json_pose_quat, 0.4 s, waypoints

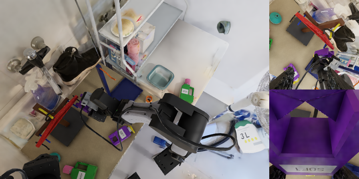R 370 49 221, 58 39 -71, 56 -83 1, 56. L 199 217 508, 63 9 -77, 71 -45 54, 42. Camera 71 30 987, 32 -23 -92, -58 -81 0
{"right": {"position": [0.370, 0.049, 0.221], "rotation": [0.108, -0.884, -0.275, -0.363], "gripper": 0.056}, "left": {"position": [0.199, 0.217, 0.508], "rotation": [0.141, 0.792, 0.506, 0.311], "gripper": 0.042}}

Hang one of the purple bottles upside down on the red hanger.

{"right": {"position": [0.363, 0.043, 0.197], "rotation": [0.094, -0.906, -0.274, -0.307], "gripper": 0.015}}
